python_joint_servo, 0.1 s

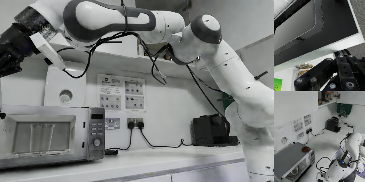R joints 64 21 21 -86 -24 143 27, 129 796 254, 21 58 -79, -94 35 2, 0. Camera -349 605 119, 88 -40 26, -40 -91 -4
arm.servo_j([1.121, 0.370, 0.372, -1.510, -0.414, 2.496, 0.469])
arm.gripper.move(0.000)

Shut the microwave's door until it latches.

arm.servo_j([1.083, 0.210, 0.356, -1.740, -0.426, 2.551, 0.563])
